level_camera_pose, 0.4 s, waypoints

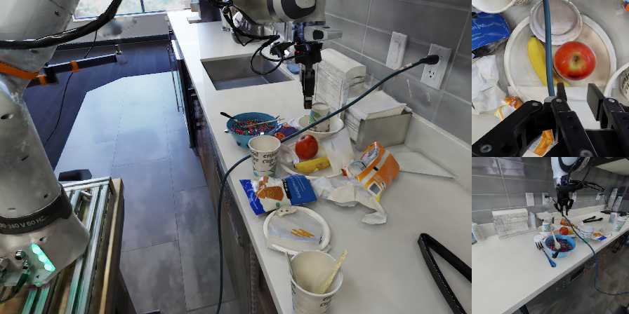R 190 381 845, 3 98 -22, 14 21 97, 29. Camera 560, -3 55 84, 100 5 0
R547595461503598478514521597029

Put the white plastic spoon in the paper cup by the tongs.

R535602494508597477518521596028
